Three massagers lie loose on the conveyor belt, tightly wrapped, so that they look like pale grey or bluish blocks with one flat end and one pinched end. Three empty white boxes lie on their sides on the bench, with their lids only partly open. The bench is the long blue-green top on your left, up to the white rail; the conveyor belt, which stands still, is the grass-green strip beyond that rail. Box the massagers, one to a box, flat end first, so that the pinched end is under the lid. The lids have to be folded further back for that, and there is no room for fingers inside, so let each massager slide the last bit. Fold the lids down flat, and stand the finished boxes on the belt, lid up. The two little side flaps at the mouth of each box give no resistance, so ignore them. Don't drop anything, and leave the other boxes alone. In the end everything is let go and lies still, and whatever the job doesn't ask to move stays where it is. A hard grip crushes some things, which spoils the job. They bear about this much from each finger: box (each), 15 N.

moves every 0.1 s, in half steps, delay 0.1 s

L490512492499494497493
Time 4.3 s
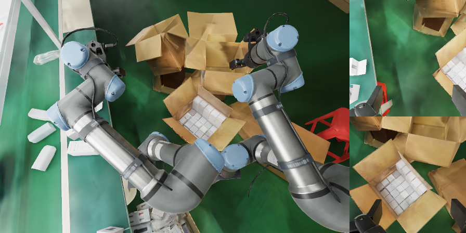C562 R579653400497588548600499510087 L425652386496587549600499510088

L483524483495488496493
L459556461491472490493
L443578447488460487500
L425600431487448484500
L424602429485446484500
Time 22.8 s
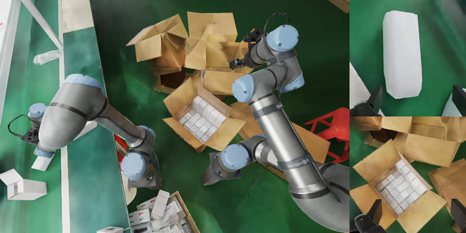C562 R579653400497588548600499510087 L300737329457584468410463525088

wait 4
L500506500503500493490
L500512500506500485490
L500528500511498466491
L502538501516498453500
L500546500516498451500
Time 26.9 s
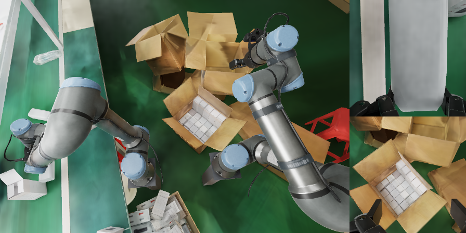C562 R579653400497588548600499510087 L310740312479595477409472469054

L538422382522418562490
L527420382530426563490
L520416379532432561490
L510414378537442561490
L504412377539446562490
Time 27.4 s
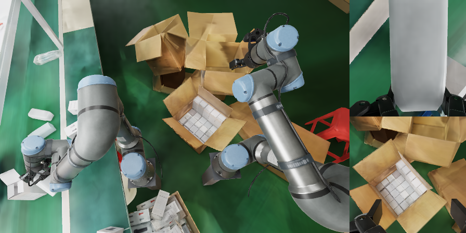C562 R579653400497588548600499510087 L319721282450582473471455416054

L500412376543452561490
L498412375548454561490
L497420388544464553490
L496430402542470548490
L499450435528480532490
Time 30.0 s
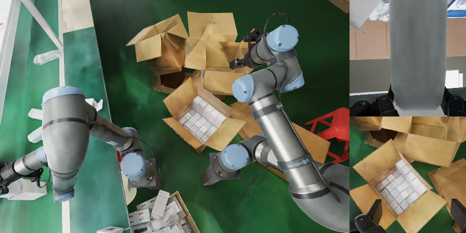C562 R579653400497588548600499510087 L299682267412518456544499410054

L499542497
L501560498
L501576498
L500578500
L500580500
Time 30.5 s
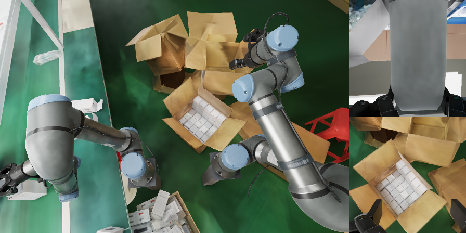C562 R579653400497588548600499510087 L299692267412517456544500410054

L500582500
L500572500
L500564500
L500542500
L498530499
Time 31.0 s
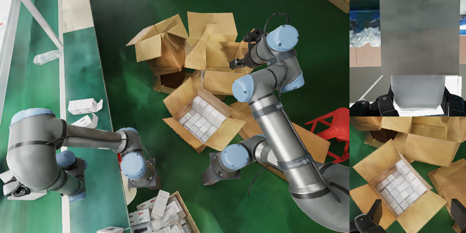C562 R579653400497588548600499510087 L299709267412517456544500410054

L498512499
L498504499
hold
hold
L500498500500500500514
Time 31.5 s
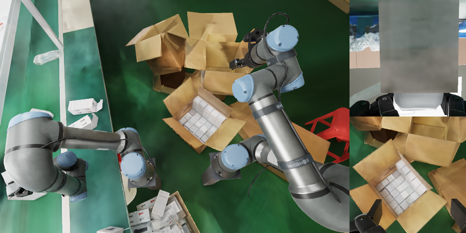C562 R579653400497588548600499510087 L299713267412517456544500410054

L500498500500500500508
L500498500500500500508
hold
hold
hold
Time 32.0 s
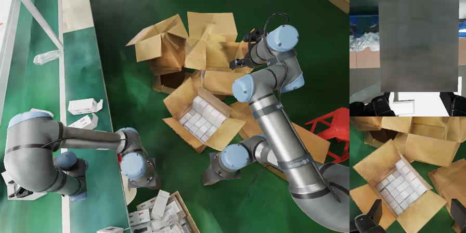C562 R579653400497588548600499510087 L299712267412517456544500410062

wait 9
L509498505498500495500
L519496512495502492500
L543488529486502480500
L558484539479504471500
L555490553467508462500
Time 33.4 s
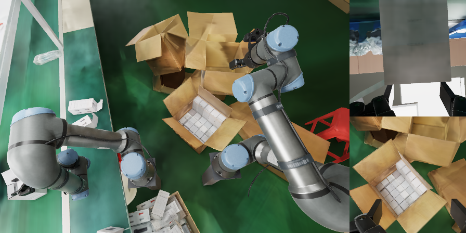C562 R579653400497588548600499510087 L303711271413522456543492410062

L539502555459512461500
L499526564443518459500
L473540565432524459500
L446540542443522470500
L443528515461514479500
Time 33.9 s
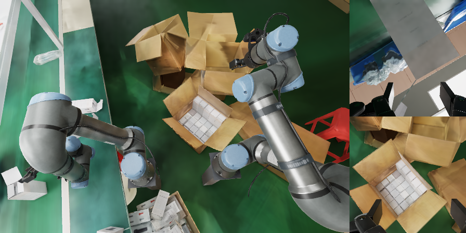C562 R579653400497588548600499510087 L306715284416531456523446419062

L450504490504498501500
L463490484530488516500
L486468480563478532500
L499454480569474537500
L516438468550482527500
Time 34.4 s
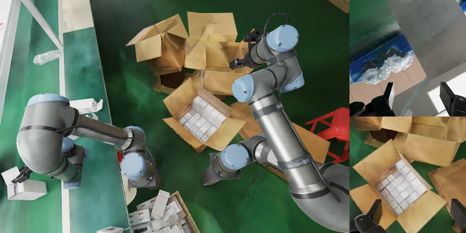C562 R579653400497588548600499510087 L298713282416531456531460414062

L523432455523492513500
L536448432
L542468422
L543504416
L539520420
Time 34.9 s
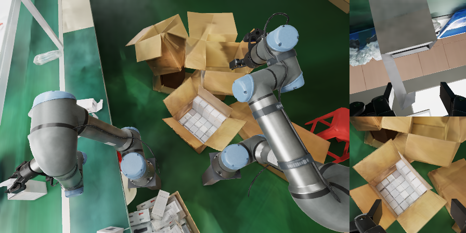C562 R579653400497588548600499510087 L305702269416531456539477411062

L526536442
L517538460
L506534483
L504530489
L501522498
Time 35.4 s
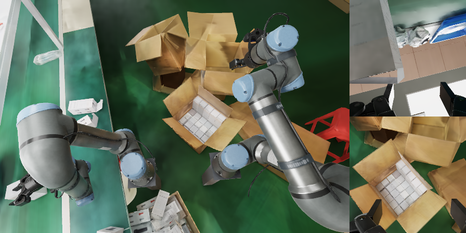C562 R579653400497588548600499510087 L310709259416531456539477411062

L501518496
L501510498
L501506498
hold
hold
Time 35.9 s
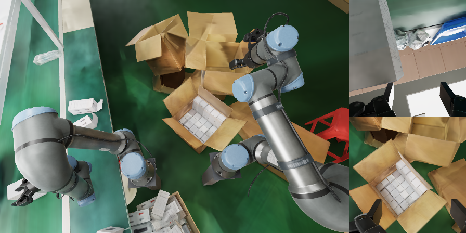C562 R579653400497588548600499510087 L310711259416531456539477411062

L505492504499500497519
L510480508497500497519
L521472540484506481518
L530474569472512468505
L539494613454526442500
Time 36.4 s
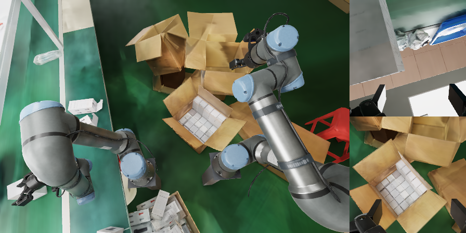C562 R579653400497588548600499510087 L312708262417534456535470411081

L542512633444534428500
L542526650437544418500
L540524650439548419500
L542526650443556423500
L543524651447560426500
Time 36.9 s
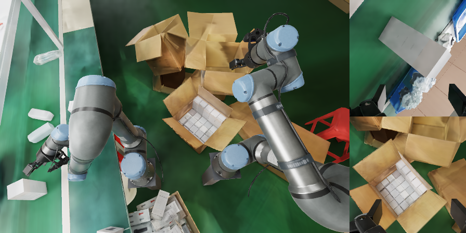C562 R579653400497588548600499510087 L322712294432560458478429433080

L549528649450566434500
L551526648451570437500
L556528645453572444500
L556526645453574450500
L562530643452576456500
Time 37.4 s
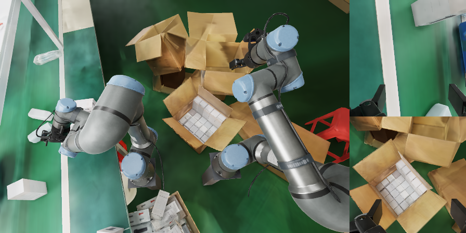C562 R579653400497588548600499510087 L334719327447576463421440490080

L564530642453578459500
L565530640455578462500
L564530642454578463500
L558530629459570467500
L552526616464564471500
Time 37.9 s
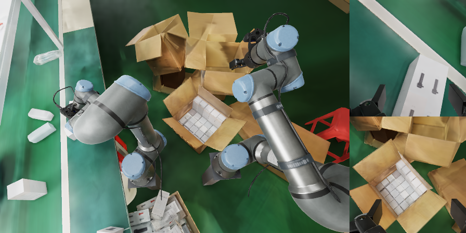C562 R579653400497588548600499510087 L347726356450579466420471552080

L536518580475544480500
L524512556482532485500
L510504523492512493500
L504502512497506497500
hold
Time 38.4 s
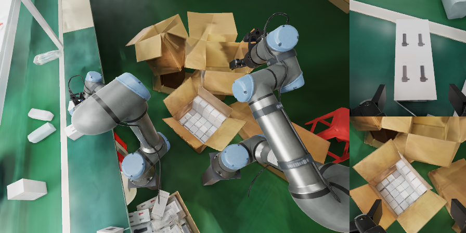C562 R579653400497588548600499510087 L355730374451581467440496580080

hold
hold
hold
L496508499501500496500
L493516495503500493500
L485534490506500485500
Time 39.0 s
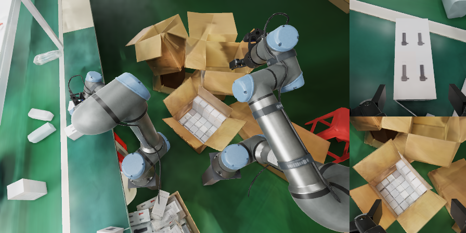C562 R579653400497588548600499510087 L355730374451581467440496580080

L478546485507500481500
L475554482506498483500
L477552483504498489500
L480548484
L480544484
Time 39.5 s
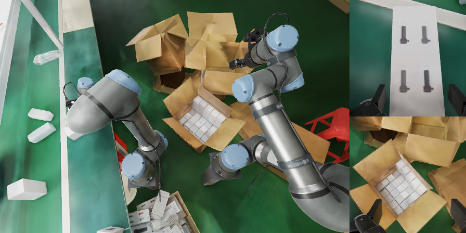C562 R579653400497588548600499510087 L350741371461588471439500579080

L485532488
L490522492
L497510497
L499504497
hold
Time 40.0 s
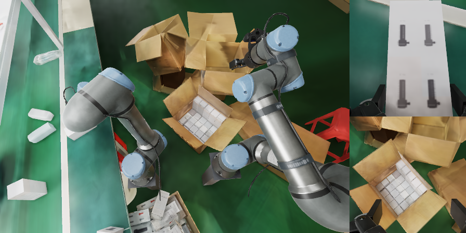C562 R579653400497588548600499510087 L348746369462588471439500579080

hold
L501500498500500500489
L501500498500500500489
L500500500500500500489
hold
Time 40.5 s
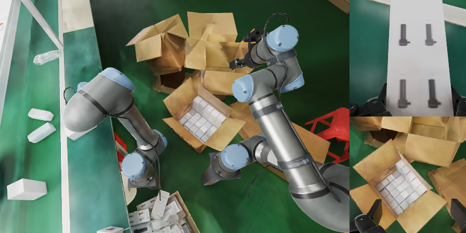C562 R579653400497588548600499510087 L348746369462588471439500579070

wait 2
L498490499503500499500
L498482499504500495500
L481462488517486500500
L467450481525470507500
L436440459540444526500
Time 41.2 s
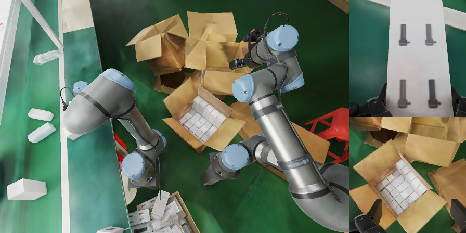C562 R579653400497588548600499510087 L348744368464589473438499579070

L421444449545430538500
L404444436555418546500
L404446436560418546500
L403452434564418546500
L401458433567420544500
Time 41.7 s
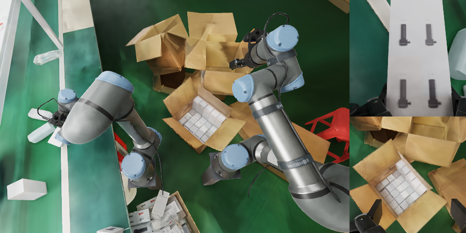C562 R579653400497588548600499510087 L327729355448584485415451520070

L399468432570422541500
L399474432571424538500
L398482430574426536500
L396488429578426538500
L393494426580430539500
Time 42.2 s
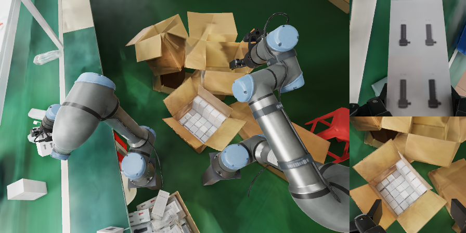C562 R579653400497588548600499510087 L304722340429570491447439441070

L393498427581432539500
L398502430580442537500
L403506434579448534500
L427512449561462525500
L444518462546472520500
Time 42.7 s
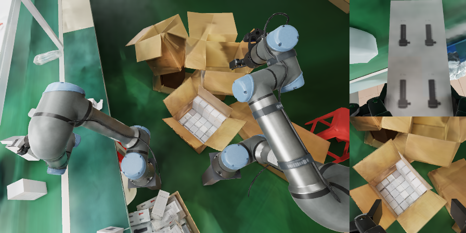C562 R579653400497588548600499510087 L281722324415552493499484401070

L473526481524486509500
L487530489511494504500
L498524499
L498518499
L500510500
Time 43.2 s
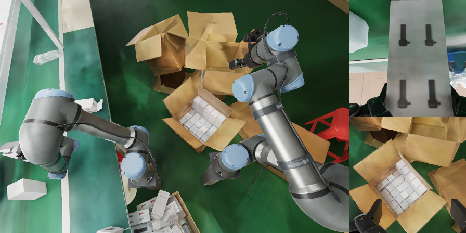C562 R579653400497588548600499510087 L276726320413548493508500400070

L500506500
hold
hold
hold
L500502500500500500519
L500502500500500500519
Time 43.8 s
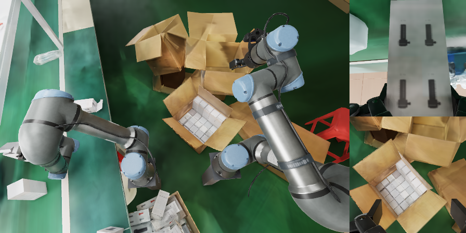C562 R579653400497588548600499510087 L276727320413548492508500400070

L500500500500500500518
L500502500500500500505
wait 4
L513496500
L523492502
L547478505506498502500
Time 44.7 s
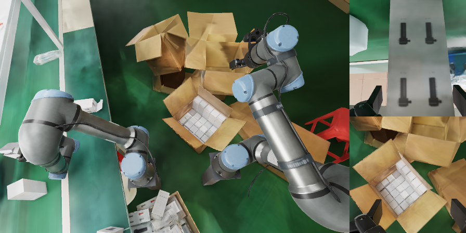C562 R579653400497588548600499510087 L277727320413548492508500400088

L559468507509494504500
L552442515535482515500
L531424520557472524500
L504408523580466532500
L492410521584466532500
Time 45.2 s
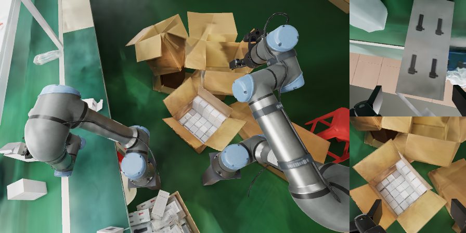C562 R579653400497588548600499510087 L286717323409541493519526405088

L472434513562476523500
L464458506537486514500
L455484500509498505500
L455494500499500502500
L472498517458514497500
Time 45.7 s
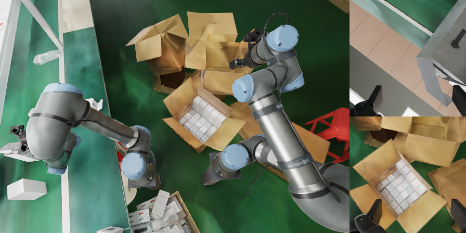C562 R579653400497588548600499510087 L279705326405530493525559424088

L490496533423524494500
L506500547394534492500
L508504548390534491500
L510512542400532492500
L508514535413528493500
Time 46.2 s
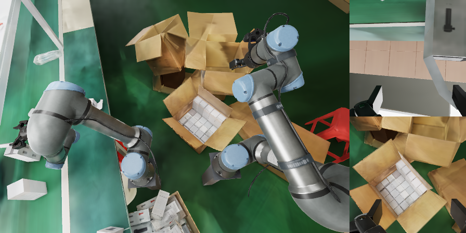C562 R579653400497588548600499510087 L278705334405530492508499400088

L504514529438520496500
L502510529455514496500
L500510528477508498500
L499510530488504498500
L498516533
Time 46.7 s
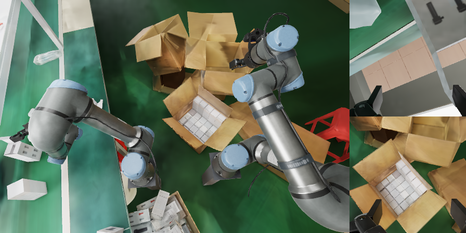C562 R579653400497588548600499510087 L278708340405530493494459409088

L497520535
L498522529
L498520523
L498512510
L500506504
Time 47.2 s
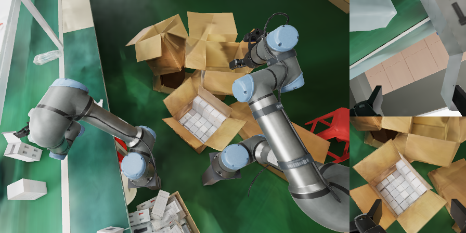C562 R579653400497588548600499510087 L278712347405531493493458409088

hold
hold
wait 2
L513500500
L527502502
L545514506515490495500
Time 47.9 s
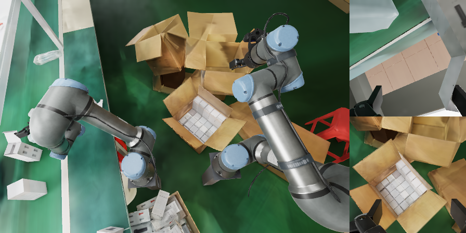C562 R579653400497588548600499510087 L278712347405531493493458409088

L554526510530480490500
L533550515551458479500
L509566516562444472500
L474572518565428469500
L460572515561422468500
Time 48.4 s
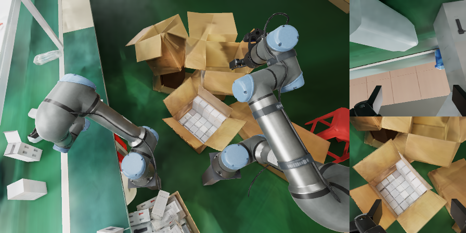C562 R579653400497588548600499510087 L286722349413546482511483402088

L443560515547424471500
L442558512538430472500
L452538510522450481500
L464524506514466486500
L481510499504486495500
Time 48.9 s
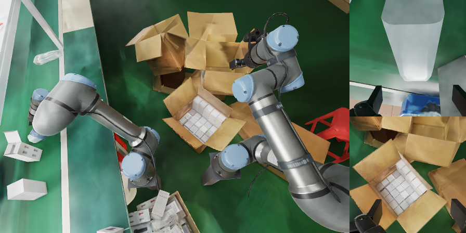C562 R579653400497588548600499510087 L275736352443573463562509422088

L490504498501494498500
hold
hold
hold
hold
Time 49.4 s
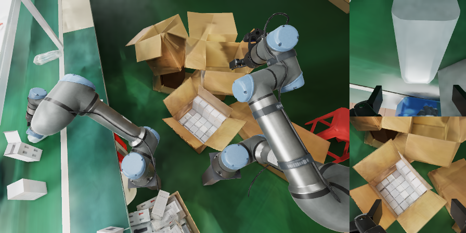C562 R579653400497588548600499510087 L273737352447575460567508426088

L495506496502500494490
L491514490504500489490
L481532478509500476491
L473544470510500467500
L468550466511500472500
L469548469506500483500
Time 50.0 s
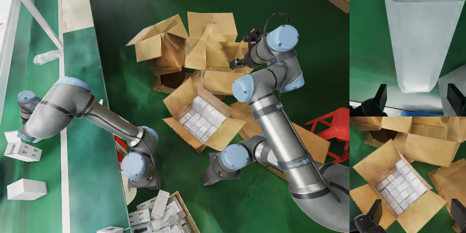C562 R579653400497588548600499510087 L269743348459584464568502427078

L473544470503500493500
L473540475
L481530482
L485520488
L494508493
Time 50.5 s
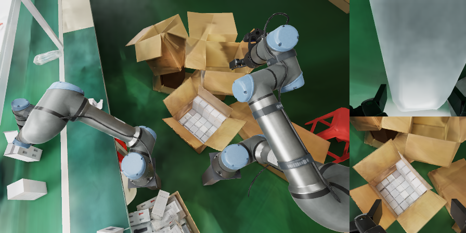C562 R579653400497588548600499510087 L264751343464587466568500427078

L497504497
hold
hold
L500502500500500500475
L500502500500500500475
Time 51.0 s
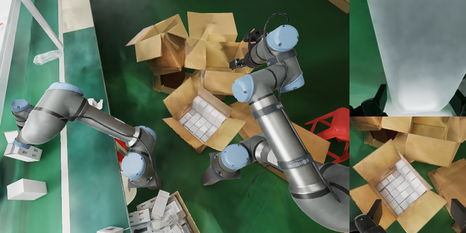C562 R579653400497588548600499510087 L263752342464587466568500427078

L500500500500500500476
L500500500500500500492
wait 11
L504490501
L505480504499500502500
L513454511496500505500
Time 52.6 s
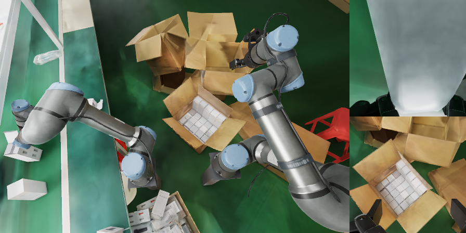C562 R579653400497588548600499510087 L263752342464587466568499427054

L518432520493500508500
L529420530492500510500
L534422534492500510500
L539428538494500511500
L541434539495500509500
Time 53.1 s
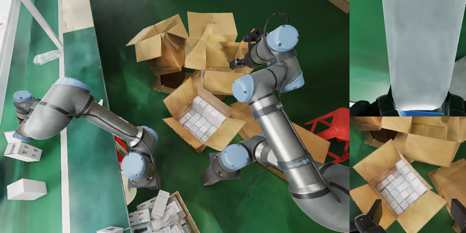C562 R579653400497588548600499510087 L269739348459583461568499427054

L533452532495500507500
L523466524496500505500
L510482512
L504488506
L499492502
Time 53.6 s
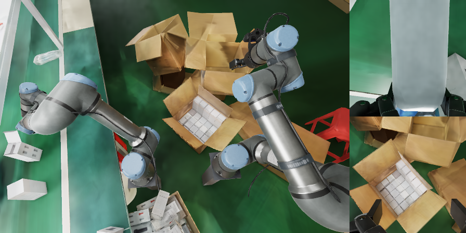C562 R579653400497588548600499510087 L275732353457580459568499427054

L499492502
L499492502
L500492500
L498494499
hold
hold
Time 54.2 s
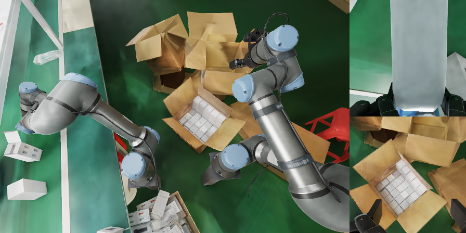C562 R579653400497588548600499510087 L275731353456580459568499427053

hold
L500500500500500500460
L500500500500500500460
L500500500500500500460
L500500500500500500460
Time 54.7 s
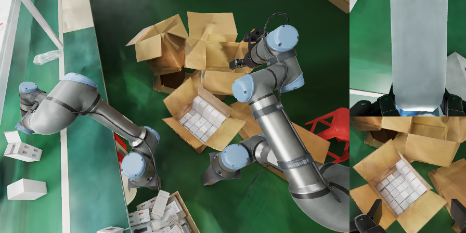C562 R579653400497588548600499510087 L275731353456580459568499427051

L500500500500500500460
L500500500500500500460
L500500500500500500460
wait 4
L503492499
L504482495499502502490
L528464472498514506490
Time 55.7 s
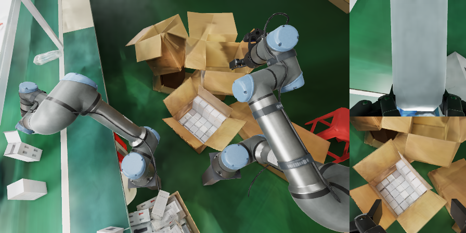C562 R579653400497588548600499510087 L275730353456580459568500427050

L551452451496526511490
L575440419492536516490
L580438402490540520490
L573436384487540523490
L562434382486540525490
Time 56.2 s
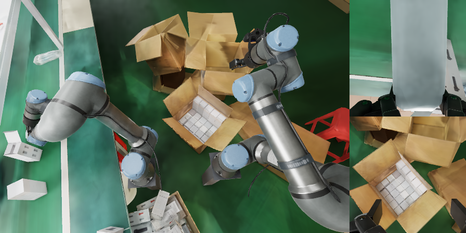C562 R579653400497588548600499510087 L288718338439572467549502413050

L540430376486534527490
L529428372488530527490
L512432378491524524490
L504436388492520522490
L498454420494514517490
